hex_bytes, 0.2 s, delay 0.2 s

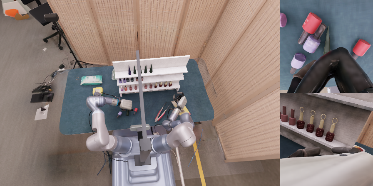R 318 1181 598, -49 2 87, 84 -26 47, 23, tips -11 94 115, -30 116 140, -36 77 107, -45 70 82, -59 66 70. L -118 1245 467, 0 98 -21, 100 0 -1, 32, tips 0 90 117, 17 119 145, 21 79 91, 37 76 80, 50 77 62. Camera 1289, 0 89 46, 100 0 0

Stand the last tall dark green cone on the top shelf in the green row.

800800800800800800B978008008008008008008008008008008008008008008008147FC86A8008008009BA800800800800800800800800800800800800800800800
